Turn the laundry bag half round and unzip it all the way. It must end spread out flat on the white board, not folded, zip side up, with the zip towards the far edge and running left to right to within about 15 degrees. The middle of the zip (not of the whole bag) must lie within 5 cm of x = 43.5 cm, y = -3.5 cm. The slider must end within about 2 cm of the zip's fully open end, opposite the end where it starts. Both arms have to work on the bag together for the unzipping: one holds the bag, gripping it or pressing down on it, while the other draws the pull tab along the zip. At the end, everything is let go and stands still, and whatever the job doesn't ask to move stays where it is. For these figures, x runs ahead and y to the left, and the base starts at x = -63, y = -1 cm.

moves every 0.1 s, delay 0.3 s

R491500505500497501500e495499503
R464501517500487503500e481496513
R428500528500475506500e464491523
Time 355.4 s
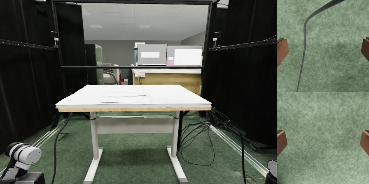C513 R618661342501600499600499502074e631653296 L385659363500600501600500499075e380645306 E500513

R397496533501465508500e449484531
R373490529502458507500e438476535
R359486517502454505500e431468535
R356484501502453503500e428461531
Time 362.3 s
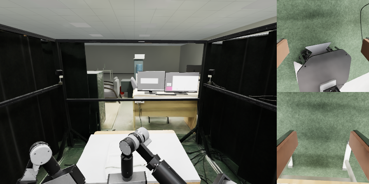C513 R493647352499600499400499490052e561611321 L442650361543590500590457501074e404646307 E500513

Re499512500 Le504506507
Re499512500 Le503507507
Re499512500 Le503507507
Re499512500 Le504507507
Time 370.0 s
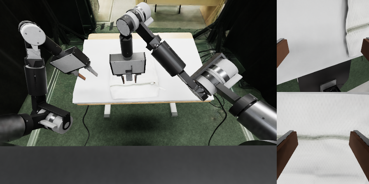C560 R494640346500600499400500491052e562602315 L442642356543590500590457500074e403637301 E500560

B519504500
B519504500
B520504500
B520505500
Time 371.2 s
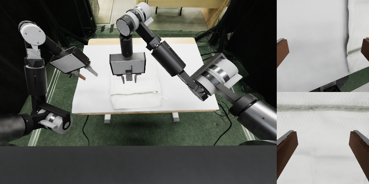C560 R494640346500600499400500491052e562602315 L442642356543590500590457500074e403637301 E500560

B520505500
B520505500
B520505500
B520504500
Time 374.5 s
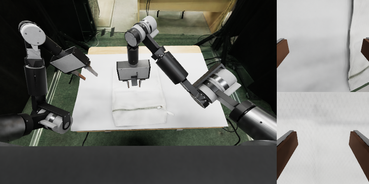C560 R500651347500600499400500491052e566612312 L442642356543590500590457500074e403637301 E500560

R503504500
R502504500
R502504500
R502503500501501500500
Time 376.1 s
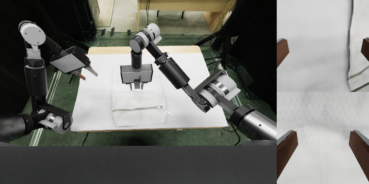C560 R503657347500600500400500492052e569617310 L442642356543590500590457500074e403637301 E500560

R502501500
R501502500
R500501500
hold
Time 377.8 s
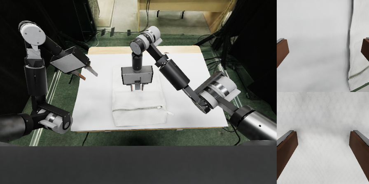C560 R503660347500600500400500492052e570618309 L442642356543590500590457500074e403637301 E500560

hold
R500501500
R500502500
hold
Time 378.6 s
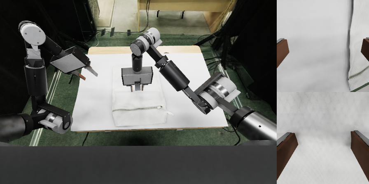C560 R503661347500600500400500492052e570619309 L442642356543590500590457500074e403637301 E500560

R500502501
hold
R500501500
R500502500
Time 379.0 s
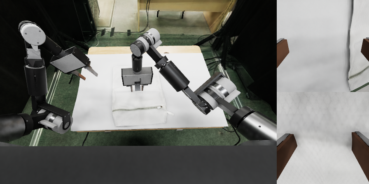C560 R503662347500600500400500492052e570619308 L442642356543590500590457500074e403637301 E500560

hold
hold
hold
R500499500
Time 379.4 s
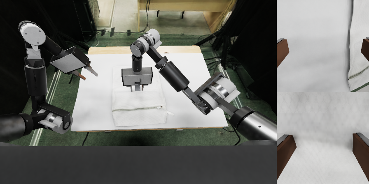C560 R503662347500600500400500492052e570620308 L442642356543590500590457500074e403637301 E500560

R500498500
R500498500
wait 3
R500498500500500500460
R500498500500500500460
R500499500500500500471
R500499500500500500484
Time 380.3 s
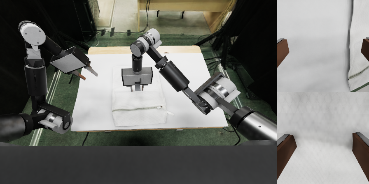C560 R503662347500600500400500492041e570619308 L442642356543590500590457500074e403637301 E500560

R500499500500500500495
R500499500500500500495
R500500500500500500495
hold
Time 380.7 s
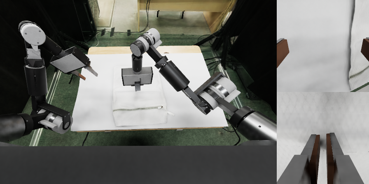C560 R503662347500600500400500492006e570619308 L442642356543590500590457500074e403637301 E500560

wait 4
R501498500500505500495 L503500501
R502497500500510500495 L506500501500499500500
R503499501500514500495 L507500501
R503500501500517500495 L507500501499498500500e494498503
R503500500500518500495 L506499501e492498503
R504500500500518500495 L505499501499498501500
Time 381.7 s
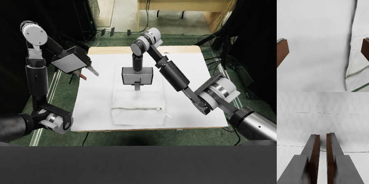C560 R504661347500600500400500500006e570619308 L444642356543590500590457501074e404637301 E500560

R504499500500518500495 L507500501
R503499500500518501495 L507500501499498500500
R503500501500517501495e503501501 L506499501e493498503
R504500501500517500495e504500502 L507499501499498500500e491498503
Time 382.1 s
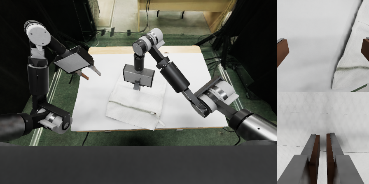C560 R506661347500600500405500531006e569621306 L447642356542591500591458504074e403637302 E500560

R504500501500518500495 L505500501499497500500
R504500501500518500495 L506500501499497500500
R504500501500518500495 L507500501498497500500
R503500500499518500495 L507500501498497500500e495497503
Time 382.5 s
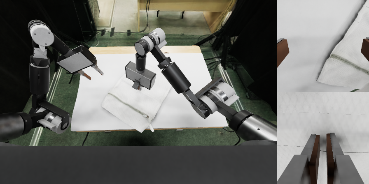C560 R507661348499600501418499557006e570622305 L450642357542591500590458508074e402636303 E500560

R503499500499518500495e503500501 L507499502499497500460e492497504
R503499500500518500495e505500502 L505500502499497500460
R505500502501517500495 L506500501498496500460
R504500501500517500495 L507499501498496500461
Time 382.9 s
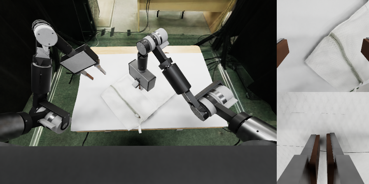C560 R509661348500600500437500578006e569624304 L453642357542591500590458514063e402636303 E500560

R504500500500518500495 L507499501498497500479e495497504
R503500500500518500495 L506500501498497500500e492497504
R503500500500518500495e504500502 L505500501499496501500
R504500501500518500495e506500503 L507499501499496500500
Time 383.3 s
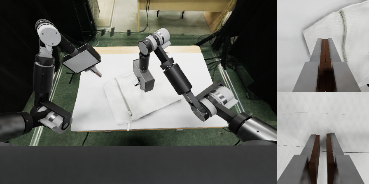C560 R510661348500600500458500591006e570624304 L455643358542591500589458519000e404635304 E500560

R505499502500518500495 L507499501498496500500
R504499501500518500495 L506500501498496500500e495497504
R503500500500517500495 L507500501498496500500e492497505
R503500500500517500495 L505500501498496501500
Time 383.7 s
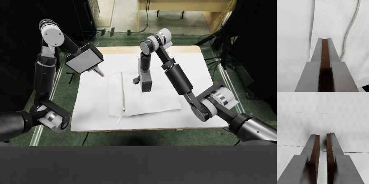C560 R512661349500600501490499600006e570625303 L459642359542591501587459526000e403634305 E500560

R504500501500518500495e505500503 L506499501498496500500
R504500500500518500495e507500505 L507499501498496500500
R505500501500518500495 L507500501498495500500e495497504
R504500501500518500495 L506500501498495500500e492496505
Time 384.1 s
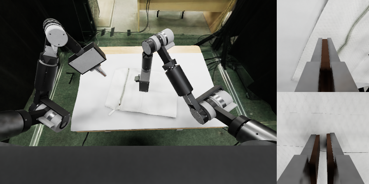C560 R513661349500600501518499598006e570626301 L461643359542591500586460533000e402633306 E500560

R503499501500518500495 L505500502498496500500
R503499501500518501495 L507499502498496500500
R503500500500517500495e506500503 L506500501497495500500
R504500500500517500495e507500505 L506501501497495500500e496497503
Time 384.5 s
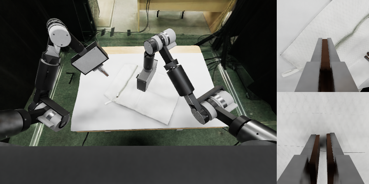C560 R515661350500600501546499589006e571627301 L464643360542591500583461540000e402632307 E500560

R505500502500518500495 L507502501498495500500e492497504
R504500501500518500495 L506503501498495500500
R503499500500518500495 L506503501498495500500
R503500500500518500495e505500503 L506503501498495500500
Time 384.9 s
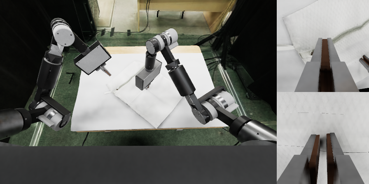C560 R516661350500600501566499575006e572627301 L467643360542591500580463547000e403632308 E500560

R504500500500518500495e507500505 L507503501497495500500e496497503
R505500502500518500495 L507503501497495500500e493496504
R504500501500517500495 L505503501498495501500
R504499501500517500495 L506503501498495501500
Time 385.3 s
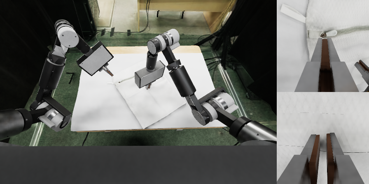C560 R518661350500600501587500550006e572628300 L470644361542591500575465556000e404632308 E500560

R503499501500518500495e504500502 L507503501497494500500
R503500500500518500495e506500504 L507503501497494500500e496498503
R504501501500515500495 L506503501497495500500e492497504
R503502500500511500495 L505503501497495500500
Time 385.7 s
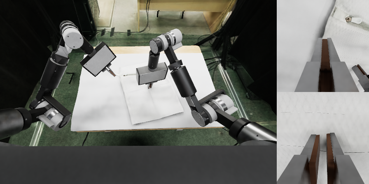C560 R520661351500600501597500523006e571629300 L473646361542591500571468563000e404631309 E500560

R501501500500505500525 L507503501498494500500
R500500500500501500525e508498507 L507504501498494500500
R500494500500500500509e509495510 L506503500497495500500e495497504
R502488502 L505502500497495500500e492495506
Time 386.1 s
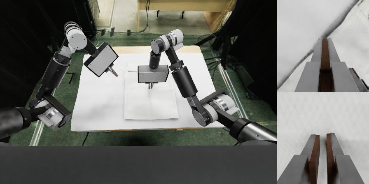C560 R521662351501600501600499503013e573629300 L476647362542591500565470570000e403630309 E500560

R500488501 L502502502499496500500
R496490504499506501500 L503502501499497500500
R493492508498511502500 L505502500498496500500
R493493508498510502500e499490509 L505502501498496500500e496496504
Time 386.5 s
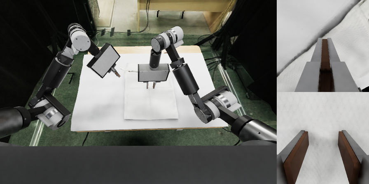C560 R521659351501600500600499503030e574627303 L478649362542591500559473576000e403630310 E500560

R492494508498511502500e500490510 L505502501498496500500e494495506
R492495510498513502500 L504502501498495501500
R493496507499510502500 L504502500498496500500
R493498507499510502500 L504502500498496500500
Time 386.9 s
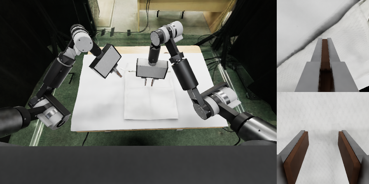C560 R518656354498600498599502488030e572624305 L480650363542591500554475581000e403629310 E500560

R491499509498513502500 L505502501497495500500e497496504
R494499507498510502500e501493507 L504501501498497500500e493495506
R494499507498510502500e503493507 L502502501499496501500
R493500510498513502500 L505502501498495500500
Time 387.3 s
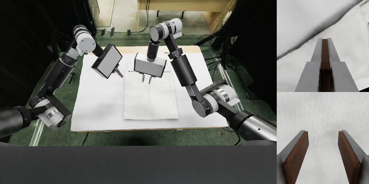C560 R515655358494600496595505470030e570621307 L482651363542591500548478585000e404629311 E500560

R493499507498509502500 L505502500498497500500
R493499507498509502500 L504502501498496500500e496496504
R491499509498513502500 L505502501497494500500e495496504
R493499507499510501500 L503502501498496500500
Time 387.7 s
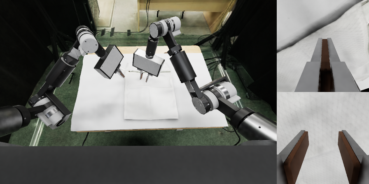C560 R512655361490599494588506454030e569618309 L484652363542591500543481588000e404628312 E500560

R493499507499510502500e503494506 L504502501498496500500
R492500509498513503500e503493507 L505502501498495500500
R496500508498509501500 L504501500498496500500e496496504
R494499507498509501500 L504502500498496500500e495495505
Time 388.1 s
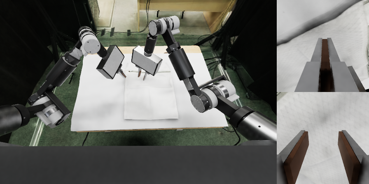C560 R508654364486599494579508439030e568615310 L486653364542591500536484592000e403627313 E500560

R491499509498513502500 L504502502498495500500
R493499507498510502500 L503502501498496500500
R494499507498509502500 L504502500498496500500
R492499508498512502500 L505502500498495500500e498496504
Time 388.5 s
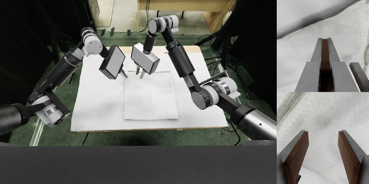C560 R505655368482598494567508426030e568613311 L488654364542591500530487595000e403626313 E500560

R493499507499510502500 L504501501498496500500e495494505
R494500507499509502500e504496505 L502501501498496501500
R494500506498509501500e504495506 L504502501498496500500
R496499507498508501500 L504502501498497500500
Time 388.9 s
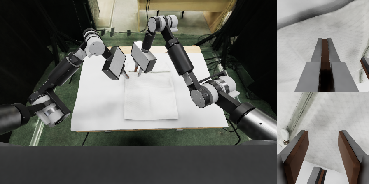C560 R502654372478597494553507416029e566610312 L490655364542591500523490597000e404626314 E500560

R495499505499507502500 L503501500499497500500e496496504
R496500504499507501500 L503500500499497500500e494495505
R496500504499506501500 L501501501499497500500
R496499504499505501500 L502501501499498500500
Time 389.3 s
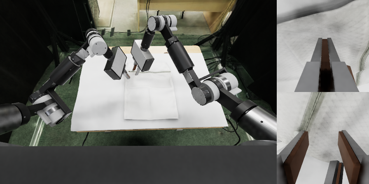C560 R500654374475597495543506410029e567608314 L491656365542591499518493598000e405625314 E500560

R497499504499505501500 L502501500498498500500
R497499504499505501500 L502500500
R497500503499504500500 L502500500499498500500
R498499502500503500500 Le496496503
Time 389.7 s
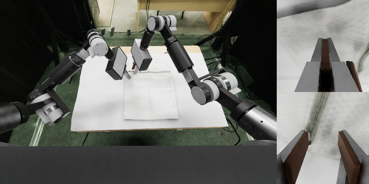C560 R498654376473596496533505406029e566607314 L492656365542591499514495599000e404624315 E500560

R498499502500503501500e504500503 L501500500e495496504
R498500502500503501500e505499504 L500501501500498501500
R500500503500503500500
R499500502 L501500500
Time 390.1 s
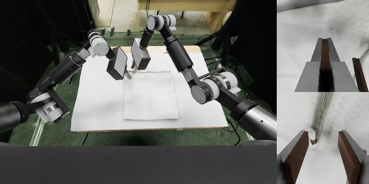C560 R497654377471596497527505404029e566607314 L493657365542591499511496599000e404624316 E500560

R498500502499502500500 L502500500499499500500
R498499502499503500500
R499499502500503501500 L501500500499499500500
R499500502
